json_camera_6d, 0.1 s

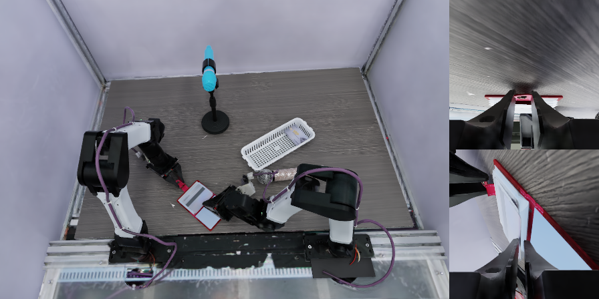R -55 181 978, -63 -19 75, 45 70 56, 5. L -165 114 1033, 30 66 69, 65 -67 36, 19. Camera 953, -5 -51 -86
{"right": {"position": [-0.055, 0.181, 0.978], "rotation": [0.628, -0.692, 0.357, 0.451, 0.697, 0.558], "gripper": 0.005}, "left": {"position": [-0.165, 0.114, 1.033], "rotation": [-0.694, -0.342, 0.633, 0.654, -0.667, 0.357], "gripper": 0.019}}

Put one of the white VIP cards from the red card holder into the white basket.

{"right": {"position": [-0.054, 0.182, 0.978], "rotation": [0.623, -0.694, 0.361, 0.458, 0.697, 0.551], "gripper": 0.003}, "left": {"position": [-0.165, 0.114, 1.033], "rotation": [-0.694, -0.342, 0.633, 0.655, -0.666, 0.357], "gripper": 0.000}}
